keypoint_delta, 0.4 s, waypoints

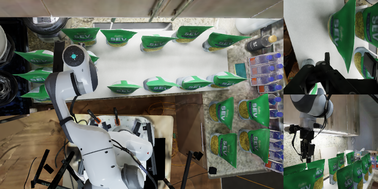R -91 1151 191, 0 99 14, 9 -14 99, 61. Camera 1520, 17 99 2, 99 -17 0

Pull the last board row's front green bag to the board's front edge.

R474501527503499492505501501
